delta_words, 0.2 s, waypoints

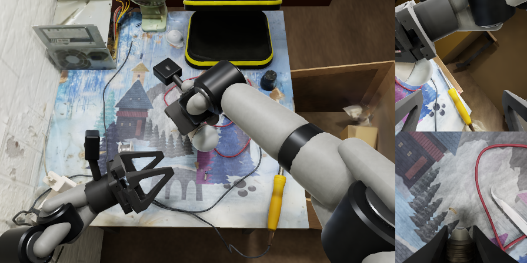R -45 643 319, -34 92 22, 73 11 68, 25. L -73 556 182, 89 -1 46, 31 -72 -62, 79. Camera 711, -1 91 41, 100 2 0

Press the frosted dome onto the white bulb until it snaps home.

R left 25 down 25 away 5 tipaway 1 cw 4 tipright 7 close 25 L left 1 down 1 tipaway 0 open 1
